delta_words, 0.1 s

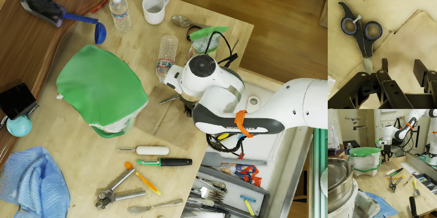R 57 1264 348, -10 99 -3, 27 -1 -96, 42. Camera 1310, -1 97 25, 100 1 0

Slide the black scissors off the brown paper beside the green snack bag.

R left 8 down 11 away 30 tipaway 1 ccw 2 tipright 3 close 1
